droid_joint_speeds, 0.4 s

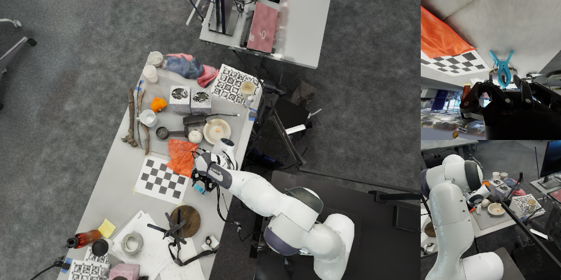R joints -8 35 -18 -113 68 119 -140, 584 -105 94, 27 65 -71, -92 38 0, 62. Camera 503 -60 1437, 6 -23 -97, -97 -23 0

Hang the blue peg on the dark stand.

[0.00, 0.00, 0.00, 0.00, 0.00, 0.00, 0.00, 0.29]
